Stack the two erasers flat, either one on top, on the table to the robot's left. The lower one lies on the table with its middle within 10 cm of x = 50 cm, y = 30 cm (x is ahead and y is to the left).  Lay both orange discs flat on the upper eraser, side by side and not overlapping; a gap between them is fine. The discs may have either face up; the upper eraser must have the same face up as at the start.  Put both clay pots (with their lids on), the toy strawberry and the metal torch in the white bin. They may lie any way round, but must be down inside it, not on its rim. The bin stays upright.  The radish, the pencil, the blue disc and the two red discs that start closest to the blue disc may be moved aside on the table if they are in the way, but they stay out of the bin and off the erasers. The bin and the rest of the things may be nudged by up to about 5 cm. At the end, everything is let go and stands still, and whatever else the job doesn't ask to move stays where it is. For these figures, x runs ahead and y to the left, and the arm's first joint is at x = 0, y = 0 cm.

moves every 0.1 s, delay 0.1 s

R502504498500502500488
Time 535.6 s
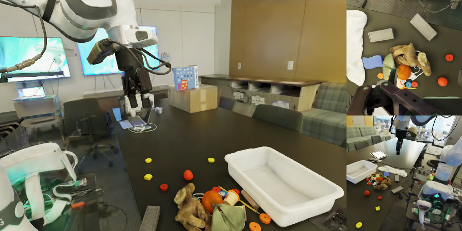C517 R476533373512598485443519580084e373441313

R504509496501504500488
R509521490502509499491
R515532484504514499500
R519540480504518499500
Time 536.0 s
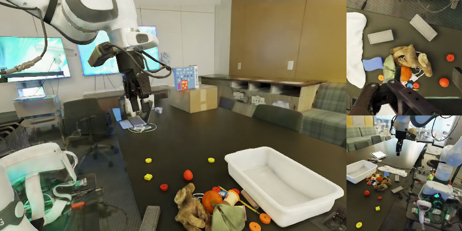C517 R477536372512598485447518583072e375440314

R521543478504519499500
R519540481504518499500
R519539481504518498500
R520539481504519498500
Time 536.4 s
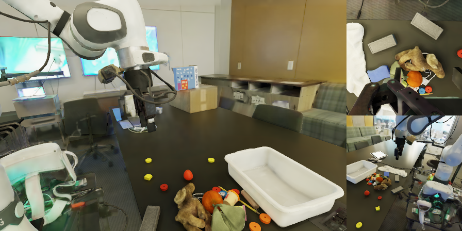C517 R482548366509599488462515591072e380439317

R519537481503518498500
R519538480503518498500
R520540479503518498500
R520538480503517499500
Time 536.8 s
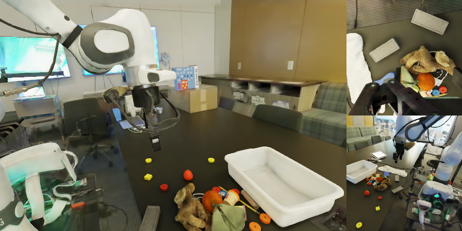C517 R486558361508599490477512597072e386437321

R520539479502518499500
R521540479502518499500
R520538480502517499500
R520540480502518499500
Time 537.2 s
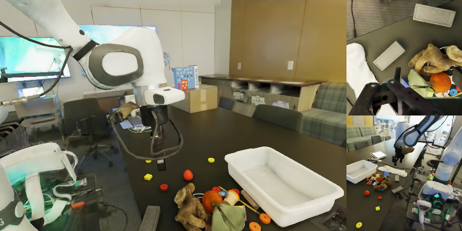C517 R491569356507599492495509599072e396437324

R521541479502518499500
R521538481502517499500
R522539481502518500500
R524540481502518500500
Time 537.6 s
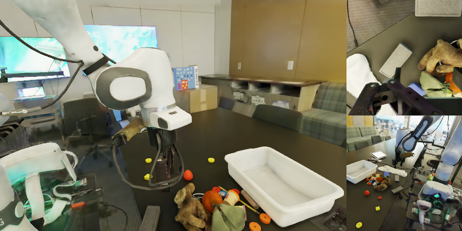C517 R495582349505600494514506599072e411438326

R524538482502517500500
R525540481502518500500
R525542480502518500500
R524540481502517500500
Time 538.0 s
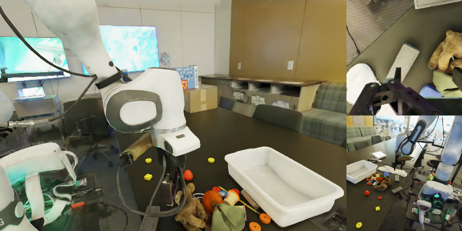C517 R500593344503600496532503595072e424442327

R524541480502517500500
R525542480502518500500
R524540482502518500500
R523542482502518500500
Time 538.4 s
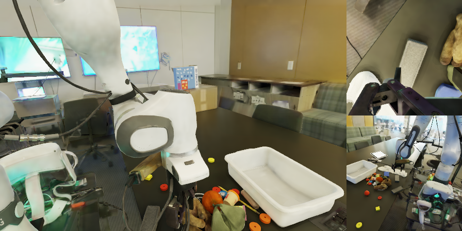C517 R505604338502600497547502588072e437448326

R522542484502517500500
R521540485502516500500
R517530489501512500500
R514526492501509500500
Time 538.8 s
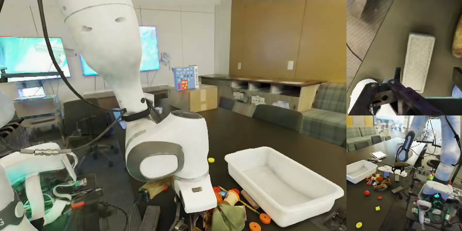C517 R509616334500600498560501580072e448455326

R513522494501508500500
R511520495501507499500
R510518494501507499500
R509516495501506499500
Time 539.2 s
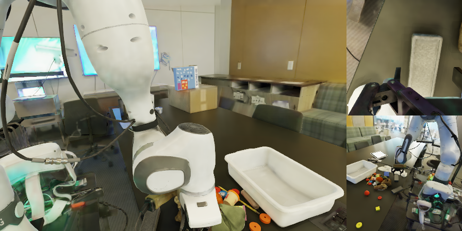C517 R511622332499600499565501576072e454460326

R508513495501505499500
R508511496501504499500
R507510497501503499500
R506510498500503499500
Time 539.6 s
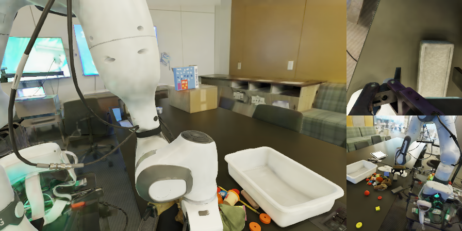C517 R512626331499600499567501575072e457463326

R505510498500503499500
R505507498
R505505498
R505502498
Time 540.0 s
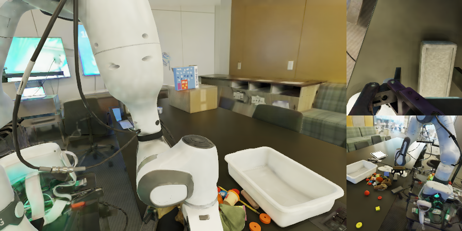C517 R512629331499600499567501574072e459465326

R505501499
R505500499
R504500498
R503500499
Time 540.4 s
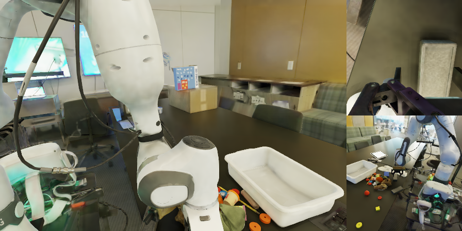C517 R513629331499600499568501574072e459466326

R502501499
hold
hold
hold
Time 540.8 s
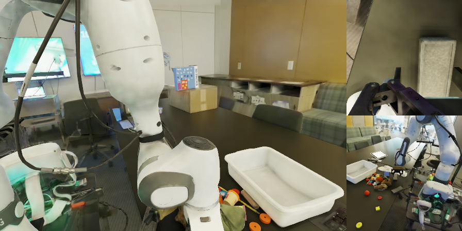C517 R513629330500600499569501573072e460466326

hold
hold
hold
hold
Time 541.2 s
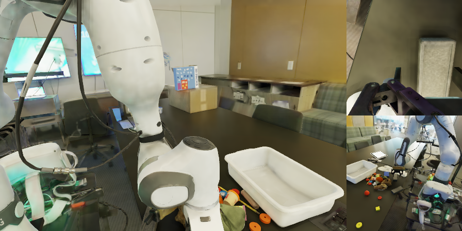C517 R513629331500600499569501573072e460466326

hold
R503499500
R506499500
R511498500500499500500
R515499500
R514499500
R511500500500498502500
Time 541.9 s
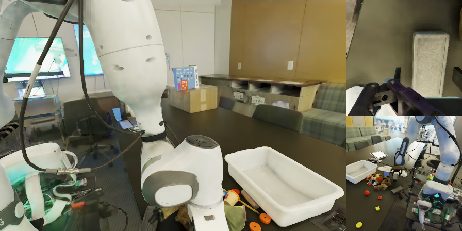C517 R517628331502600499569499573072e460466326

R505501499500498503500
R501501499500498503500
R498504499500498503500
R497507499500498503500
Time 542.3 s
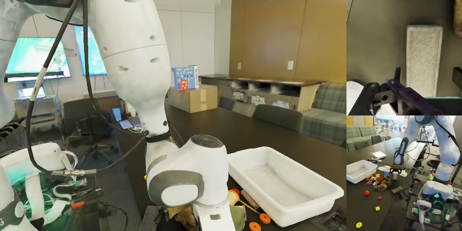C517 R520628331503600499569499573072e461467326

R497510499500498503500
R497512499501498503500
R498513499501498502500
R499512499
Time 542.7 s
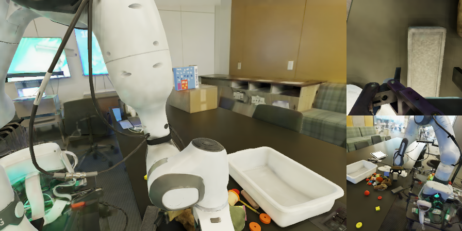C517 R519631331501600499569500573072e462469326

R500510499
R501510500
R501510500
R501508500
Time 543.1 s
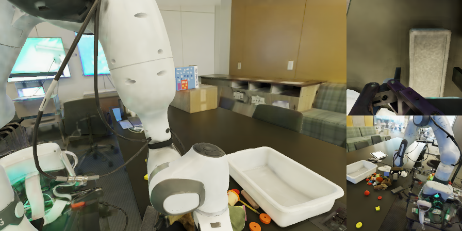C517 R519634331500600499569501573072e464471326

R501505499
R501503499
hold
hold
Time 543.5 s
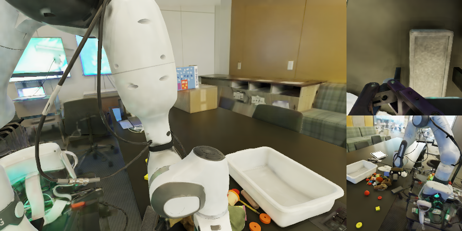C517 R519636331500600499569501573072e465473326

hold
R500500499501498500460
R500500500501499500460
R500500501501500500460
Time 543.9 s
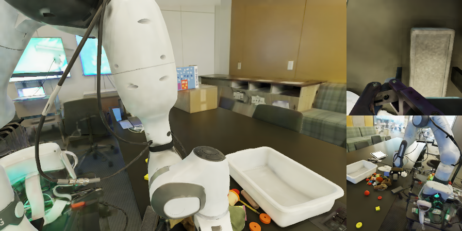C517 R519636330500600499568500574064e465473326

R500500502501500500460
R500500503500500500460
R500500502500500501460
R500500502500500501460
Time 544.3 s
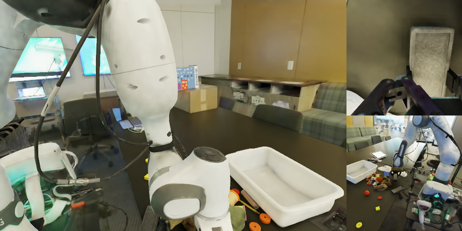C517 R519636330500600500568500574044e465473326

R499500501500500501460
hold
hold
hold
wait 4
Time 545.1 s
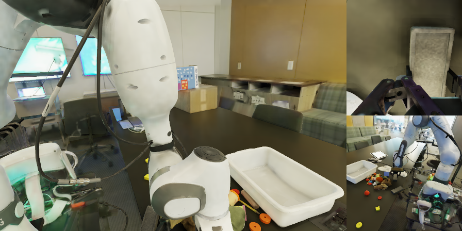C517 R520636331500600500567500574044e465473326

hold
hold
hold
R500493500
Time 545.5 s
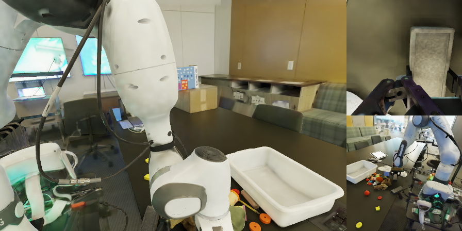C517 R519636331500600500567500574044e465473326

R500487501
R499471505
R498455508500501499490
R494438517
R488427523500503499490
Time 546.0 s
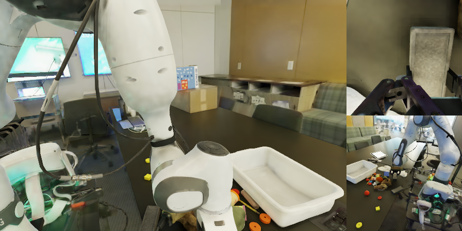C517 R521631332499600500568500574044e462469326

R481431535499504500490
R476439545499505500490
R474458550499504499490
R474474550499504499490
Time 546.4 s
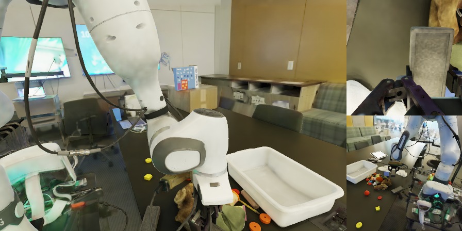C517 R519614342499600500569500573044e452458329

R475485547499505499490
R482491531499504499490
R484493530499504499490
R485493531499504499490
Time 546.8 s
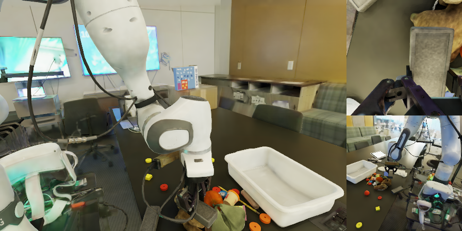C517 R513610356499600500570501571044e447455335

R484493538499505499490
R487493531499504499490
R487493534499504499490
R487493536499504499490
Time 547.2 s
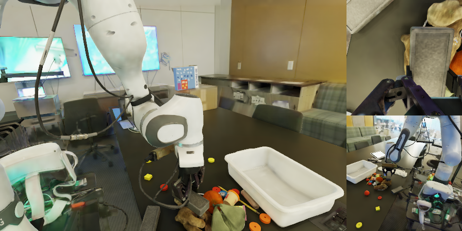C517 R509610367499600500571501570044e445455339

R487493541500505499490
R491493533500504499490
R491494535500504499490
R491495538499504499490
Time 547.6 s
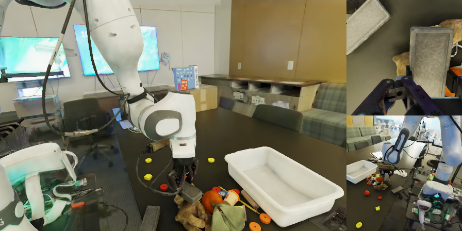C517 R506610377499600500573501569044e443455344

R489496544499504499490
R491497536499504499490
R491499537499504499490
R492501538499504499490
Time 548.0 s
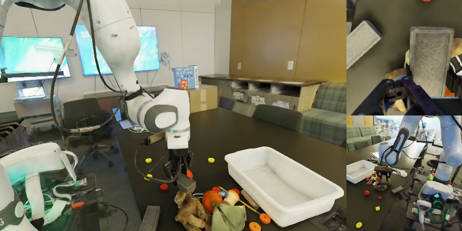C517 R502609389499600500574501567044e441455348

R491502543499504499490
R493502535500504499490
R493506537500504499490
R492509538499504499490
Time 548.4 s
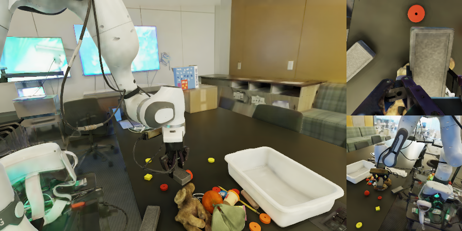C517 R499609399499600500575501566044e440456352

R491512543499505499490
R490518546499505499490
R491523547499504499490
R492526545499504499490
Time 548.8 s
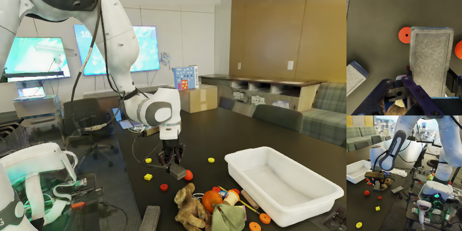C517 R495612411499600500577501564044e441460358

R496521533499504498490
R497524530499504498490
R498526530500504498490
R499528530500504498490
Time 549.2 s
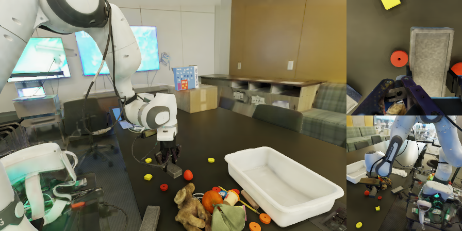C517 R491618421498600500578502563044e442466365

R501524525500504498490
R502524521500503497490
R503522517500503497490
R504521515500503497490
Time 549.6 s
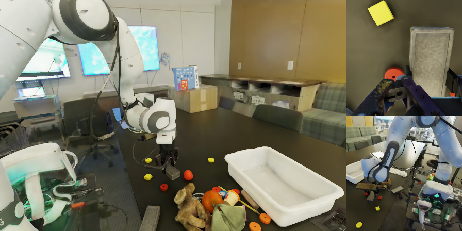C517 R489625427497600499579503562044e443472370

R505519513500503496490
R505516512501502496490
R505513510501502496490
R506511509501502496490
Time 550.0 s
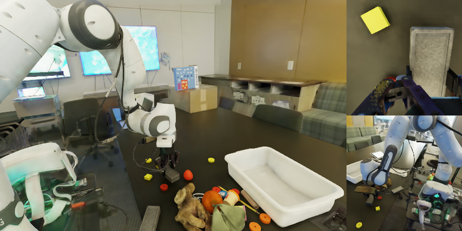C517 R489630430496600499579504561044e444476373

R506510507501502496490
R506510506501502496490
R506511506501502496490
R506509506501502495490
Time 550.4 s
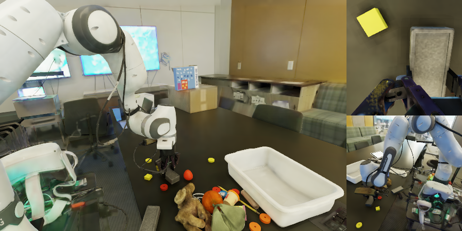C517 R489633430496600498579504561044e445478374

R506506506501502495490
R506504505501502495490
R506502505501502496490
R506501505501501496490
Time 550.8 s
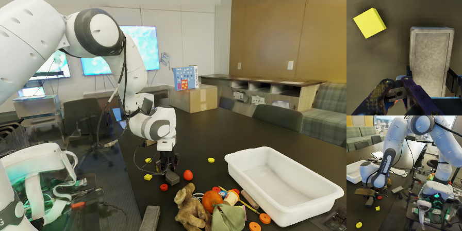C517 R489635430496600498579504561044e445480375

R506501505501501496490
R504501504501501496490
R502501502
hold
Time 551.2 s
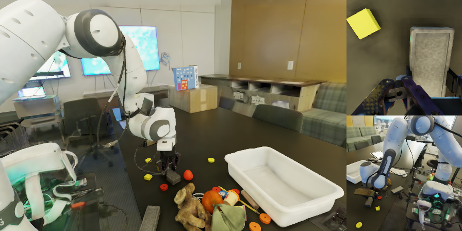C517 R490635431499600499580501560044e445480376

hold
hold
R500499498
hold
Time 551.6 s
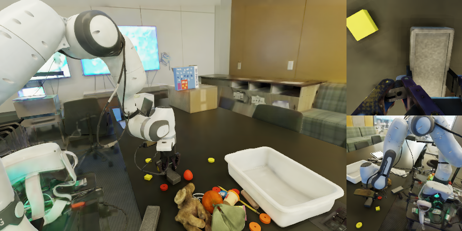C517 R490635432500600500580500560044e444480377

hold
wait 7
R500498500500500501524
R500498500500500501524
R500498500500500501524
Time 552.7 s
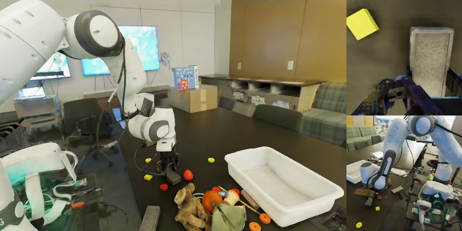C517 R490635432500600499580500560047e444480377

R499498500500500501517
R499498500500500501508
hold
hold
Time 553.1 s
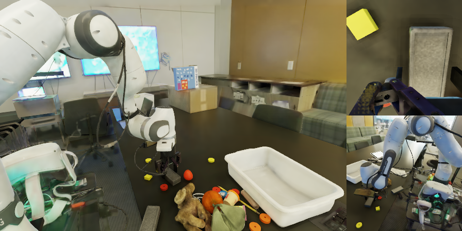C517 R490635432500600500580500560068e444480377

hold
hold
hold
hold
hold
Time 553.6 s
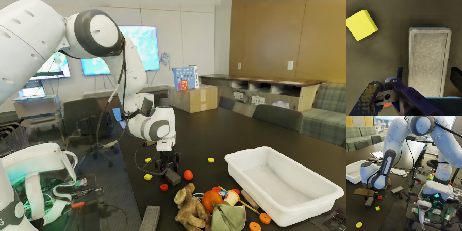C517 R490635432500600500580500559067e444480376

R501494498
R502489498
R502479488500503500505
R502471478500507500505
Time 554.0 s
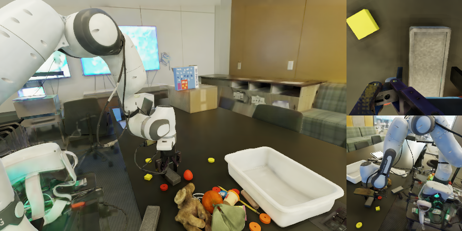C517 R491633431500600500581501559068e444479375

R498471465500511500500
R495473457500515500500
R492477454500516500500
R489484453500517499500
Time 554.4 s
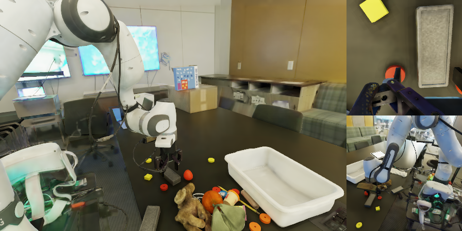C517 R491626422499600499585502553072e443471370

R488489454501518498500
R487492454502519497500
R491495466502516497500
R493495465502516497500
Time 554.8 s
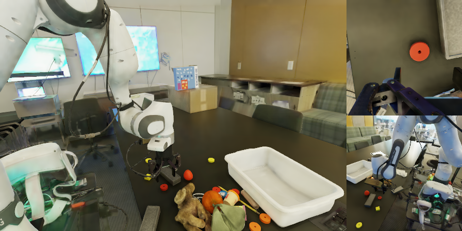C517 R486624408497600498592503540072e441465365

R494495464502517497500
R493495459502518497500
R496495467502515497500
R496494466502515496500
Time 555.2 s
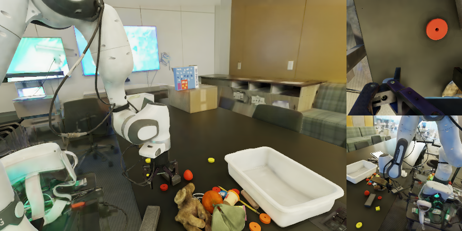C517 R483623398497600498596504529072e439461362

R496494464502517496500
R495494459502518496500
R497494467502515496500
R498495465501515496500
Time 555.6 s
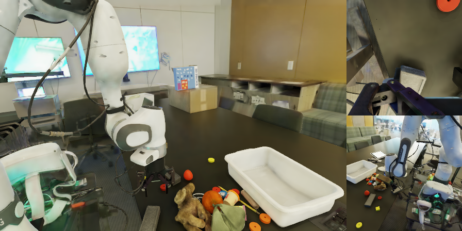C517 R479623385497600498599503514072e439458358

R498496466501516496500
R498498466501516496500
R500498472502514496500
R502501478502512496500
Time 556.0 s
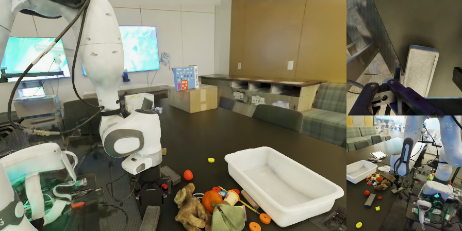C517 R476623374497600498600503502072e439457354

R504503484502510497500
R505505488502509497500
R506506491501508496500
R506507493501507496500
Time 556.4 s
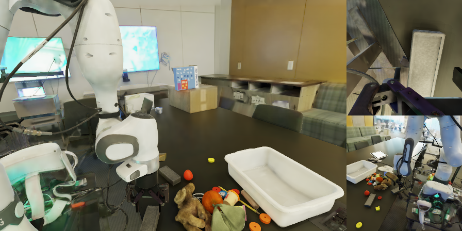C517 R474624368496600499600503495072e441456351

R507507496501506496500
R508509498501506497500
R509511499501505497500
R510514499501505496500
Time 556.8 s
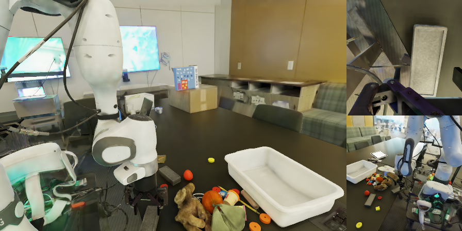C517 R473625366497600499600503493072e442457350

R510514500501505496500
R510512501500504497500
R510510501500504497500
R512507503500504496500
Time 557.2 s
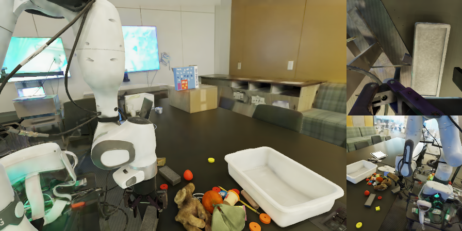C517 R472627365497600499600503492072e444458351

R513506503501504496500
R513506504501504496500
R510506503500503497500
R506506502
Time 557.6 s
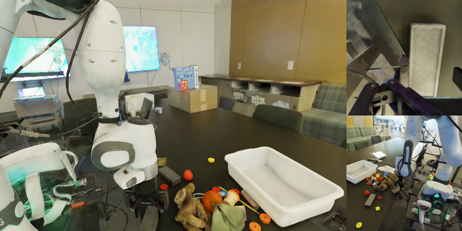C517 R474627365499600500599501490072e445459351

R504504502
R501502501
hold
R500498500
